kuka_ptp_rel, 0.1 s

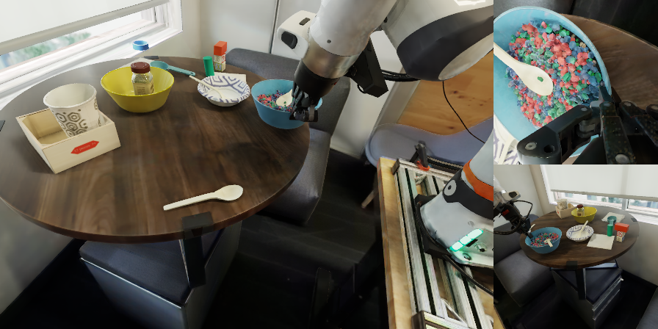R joints 13 -19 -6 -157 -43 139 13, 411 -17 84, 19 -39 -90, -39 81 -43, 3. Camera 371 508 379, 19 -72 -67, -94 -34 10

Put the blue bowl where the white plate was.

PTP_REL {A1 0.70, A2 1.24, A3 1.06, A4 1.30, A5 0.79, A6 -0.60, A7 0.98}
GRIP(0.0)
